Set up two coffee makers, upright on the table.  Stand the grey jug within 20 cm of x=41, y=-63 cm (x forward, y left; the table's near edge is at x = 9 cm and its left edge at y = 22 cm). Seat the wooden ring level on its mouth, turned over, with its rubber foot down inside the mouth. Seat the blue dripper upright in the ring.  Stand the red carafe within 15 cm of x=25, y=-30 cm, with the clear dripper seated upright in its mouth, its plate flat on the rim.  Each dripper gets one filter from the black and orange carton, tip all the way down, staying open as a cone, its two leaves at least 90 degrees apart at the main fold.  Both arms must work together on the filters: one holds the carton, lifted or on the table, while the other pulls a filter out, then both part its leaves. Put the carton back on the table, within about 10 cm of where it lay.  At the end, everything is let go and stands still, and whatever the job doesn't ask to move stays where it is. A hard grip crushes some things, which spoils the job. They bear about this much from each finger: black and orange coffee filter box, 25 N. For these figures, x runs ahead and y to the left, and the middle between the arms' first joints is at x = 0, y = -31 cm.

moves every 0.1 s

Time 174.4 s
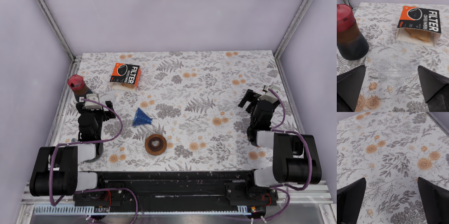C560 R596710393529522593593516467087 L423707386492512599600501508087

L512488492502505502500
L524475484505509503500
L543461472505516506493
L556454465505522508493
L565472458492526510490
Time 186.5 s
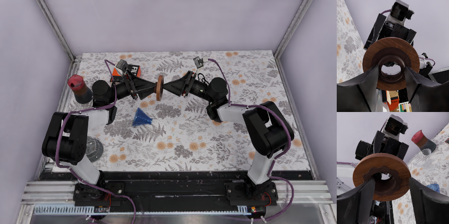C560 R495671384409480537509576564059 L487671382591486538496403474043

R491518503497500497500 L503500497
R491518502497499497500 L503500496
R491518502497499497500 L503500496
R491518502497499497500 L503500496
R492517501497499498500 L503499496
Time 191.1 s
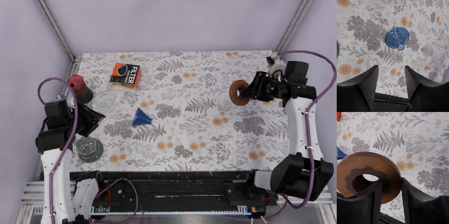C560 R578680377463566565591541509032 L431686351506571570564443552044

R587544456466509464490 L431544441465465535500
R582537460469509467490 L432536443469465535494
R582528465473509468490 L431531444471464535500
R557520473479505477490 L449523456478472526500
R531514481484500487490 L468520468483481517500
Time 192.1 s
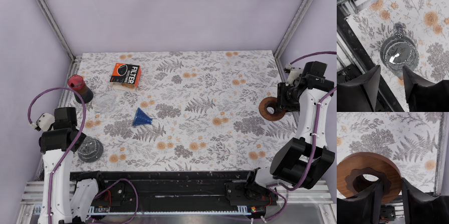C560 R609690366506590544599499488032 L408696334451580535548492587038

R496506495495498502490 L499507493496498500500
R497503496497499501490 L500504497
R498500498
hold
hold
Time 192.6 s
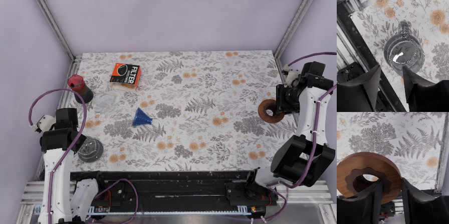C560 R609692365503592539600500490032 L408698332450581531546495588038

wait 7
L496506504500508500500
L493512507500516500500
L491519511501523500500
L492519516503529500500
L496518519504526501500
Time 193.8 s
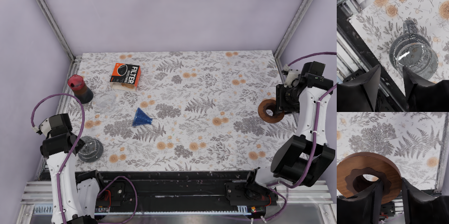C560 R608692365503592539600500490032 L405705330454583532555499583038

L500516520505521501500
L502512519505515501500
L502509516506510501500
L500503514506506501500
L500502512506504501500
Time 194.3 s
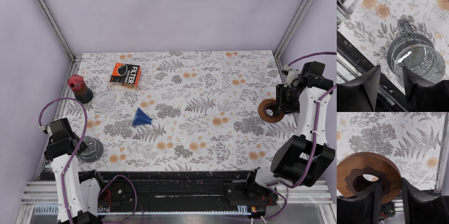C560 R609692365504592539600500490032 L404713332460583538567499574038

L500501511505503501500
L500503510505503501500
L500504509505503501500
L500504510505503501500
L500501510505502501500
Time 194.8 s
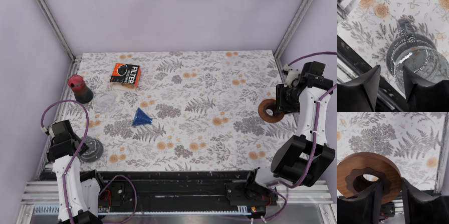C560 R609692365504592540600500490032 L404716333460583539568499574038

L500498510505502500500
L500496510505502500500
L501496509504502500500
L501496508504502500500
L501496508504502500500
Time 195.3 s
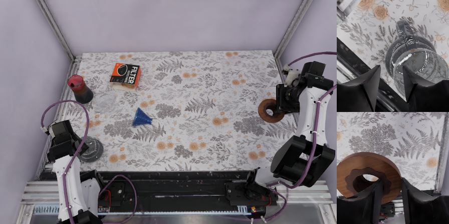C560 R609692365504592540600500490032 L404717333459582539568498574038

L501496507504502500500
L501498506503502500500
L501498503
hold
hold
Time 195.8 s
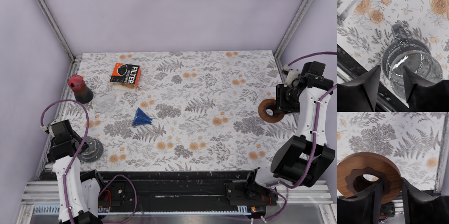C560 R609692365504592540600500490032 L404716335460581543569495573038

hold
hold
L500501499499500500463
L500501499499500500463
L500501499499500500477
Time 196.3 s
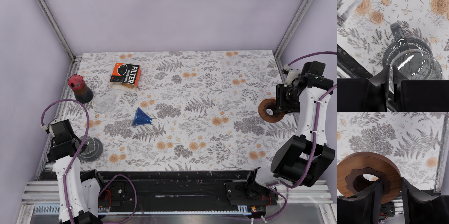C560 R609692365504592540600500490032 L404715335460580543569496572006

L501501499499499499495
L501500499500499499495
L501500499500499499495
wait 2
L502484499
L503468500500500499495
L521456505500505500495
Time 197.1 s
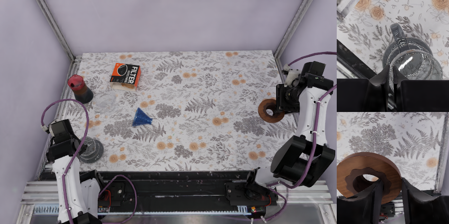C560 R609692365504592540600500490032 L405715334461582541570497572006

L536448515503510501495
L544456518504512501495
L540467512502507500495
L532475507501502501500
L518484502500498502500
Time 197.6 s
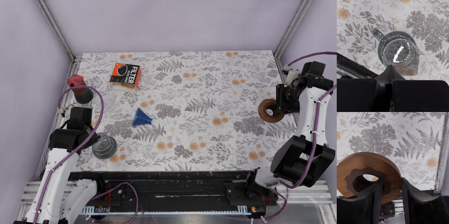C560 R609692365504592540600500490032 L423700340473582551584494554000

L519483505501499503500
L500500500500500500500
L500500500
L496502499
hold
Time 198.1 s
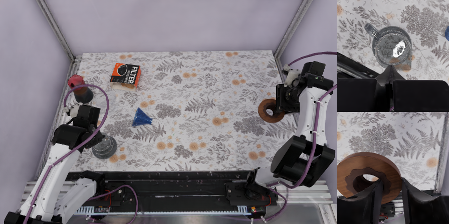C560 R609692365504592540600500490032 L427700341475583549585494552000

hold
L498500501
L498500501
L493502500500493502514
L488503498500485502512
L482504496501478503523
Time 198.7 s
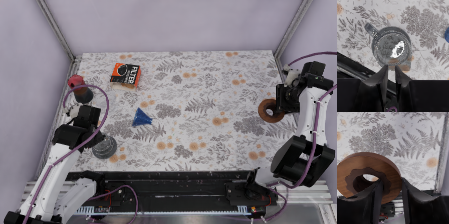C560 R609692365504592540600500490032 L427700341473583549582493556014

L478505494501474504512
L476508492500472505520
L475509491500471505513
L479517492500477505509
L483522493500484504500
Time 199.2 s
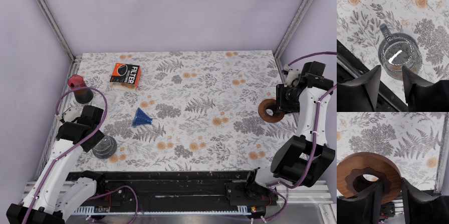C560 R609692365504592540600500490032 L422705339460583539565496576036

L488519495500491504500
L491513501502494503500
L493509505504495503500
L493510504503496503500
L493509503502496503500
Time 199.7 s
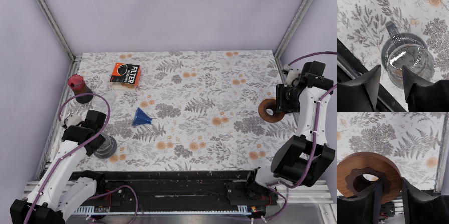C560 R609692365504592540600500490032 L421712338457583536562497579036

L493506503502497503500
L494506503503497503500
L493507502502497503500
L493507501502497503500
L493505502502497503500
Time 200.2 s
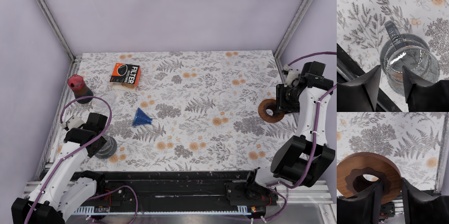C560 R609692365504592540600500490032 L421716338457583537561497579036

L494502502502498503500
L494500502502498503500
L493498502502498503500
L493498501501497503500
L493498500501497503500
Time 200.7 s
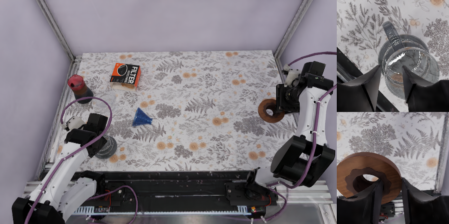C560 R609692365504592540600500490032 L421716339457582538561496579036

L493498499501498503500
L494498499500498503500
L495499499
L497500499
hold
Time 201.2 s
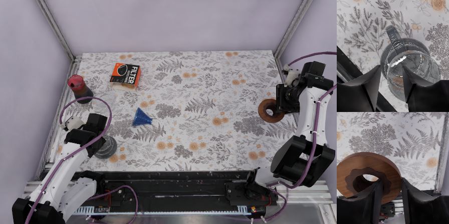C560 R609692365504592540600500490032 L420716339455581538560497580036

hold
hold
L500501499499500499465
L500500499500500499465
L501500499500500499478
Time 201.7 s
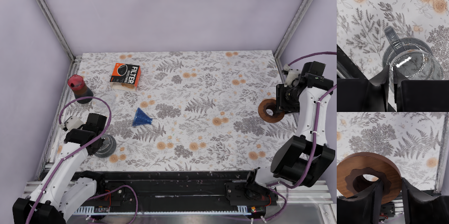C560 R609692365504592540600500490032 L419716339453580537559497581006

L503501500500501499495
L503500500500501499495
L503500500500501499495
L502500500
L502500500
L502500500
L502500500
L502500500
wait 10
L502483501
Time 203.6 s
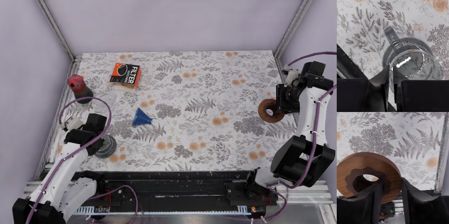C560 R609692365504592540600500490032 L419716338454581537560497580006

L503467501
L519452506500506499495
L532443514503510500495
L546446517502515501495
L549452515501515502495
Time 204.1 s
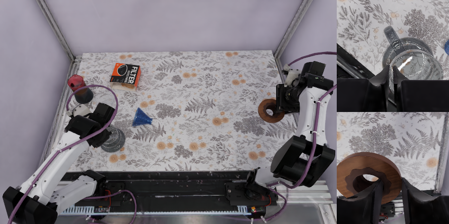C560 R609692365504592540600500490032 L430702341462583542571496570006

L542460513502512503495
L536466513503510503495
L530469513504509503495
L519476512504505503495
L521478514505506502495
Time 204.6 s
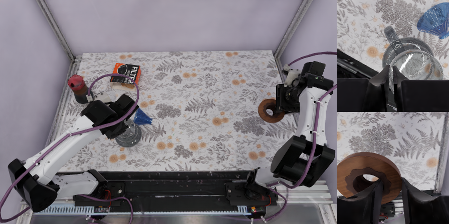C560 R609692365504592540600500490032 L449691345472584547584498554006

L525479515505508502495
L534477518505511502495
L528480517506509501495
L529483518505510501495
L531486518505512501495
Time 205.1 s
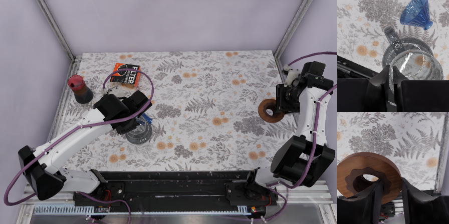C560 R609692365504592540600500490032 L460688348477584550590499543006

L541484521505515500495
L535486519506512499495
L537487520506512498495
L539488521506513498495
L546488523506516498495
